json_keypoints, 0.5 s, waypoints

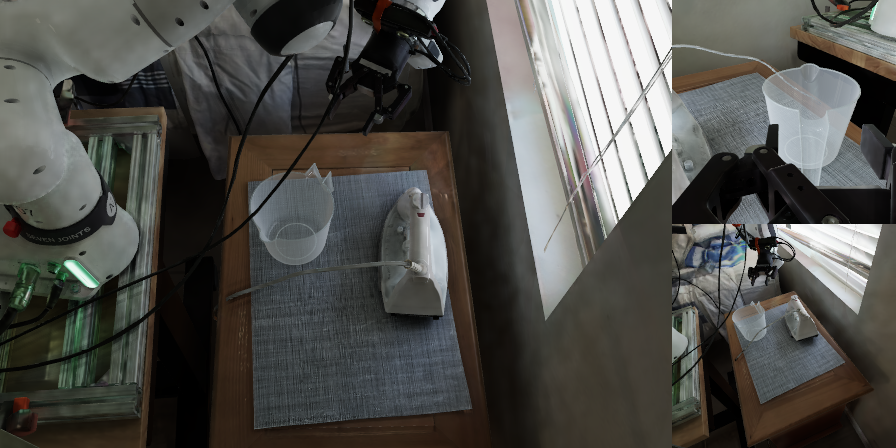R 396 186 164, -53 -81 -25, -84 55 0, 62. Camera 331 -498 1036, 3 49 -87, 100 -7 0
{"arm": {"points": [459.5, 283.6, 194.7, 430.2, 164.1, 164.0, 361.6, 208.8, 164.4]}}

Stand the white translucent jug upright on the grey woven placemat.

{"arm": {"points": [459.5, 283.7, 195.8, 430.5, 164.3, 164.3, 361.5, 209.3, 164.9]}}
